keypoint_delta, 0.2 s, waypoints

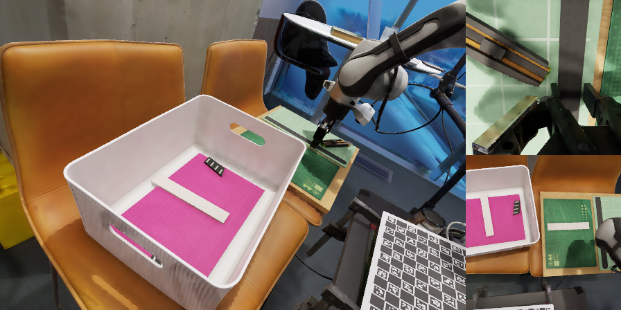R 417 403 704, -1 100 -2, -58 -2 -82, 33. Camera 440, 17 60 79, 96 -27 0

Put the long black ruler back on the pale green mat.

R500499499505500506494500492
